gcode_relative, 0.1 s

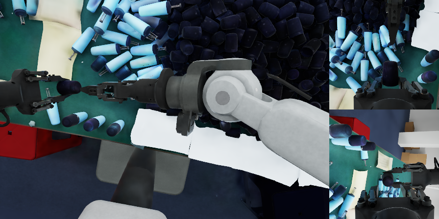R 332 131 249, -15 90 -41, -15 39 91, 53. L 318 209 209, 16 -36 -92, -96 -26 -6, 36. Camera 370 -25 721, -11 -3 -99, 20 -98 1

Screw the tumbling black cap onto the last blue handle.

T1 G91 G1 X-0.7 Y1.0 Z-0.4 A0.0 B0.0 C0.0 S53.9
T2 G91 G1 X1.2 Y-1.6 Z0.8 A-0.3 B-0.2 C0.0 S0.0
